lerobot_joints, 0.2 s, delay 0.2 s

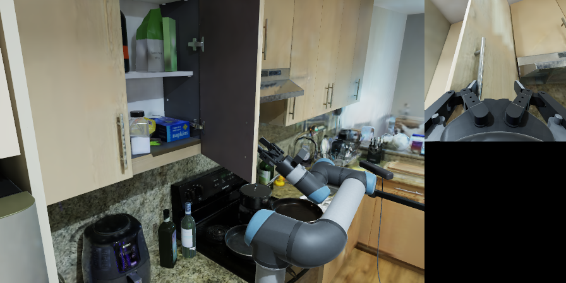R joints -265 -88 79 -277 -37 110, 351 -234 716, 79 23 58, 28 -96 0, 78. Camera -217 649 1011, 65 -71 -27, -74 -67 0
{"j1.pos": -265.4, "j2.pos": -88.4, "j3.pos": 79.0, "j4.pos": -276.5, "j5.pos": -36.6, "j6.pos": 109.5, "grip.pos": 92}

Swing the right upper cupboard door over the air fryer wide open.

{"j1.pos": -265.9, "j2.pos": -82.7, "j3.pos": 70.9, "j4.pos": -281.0, "j5.pos": -38.3, "j6.pos": 118.2, "grip.pos": 92}
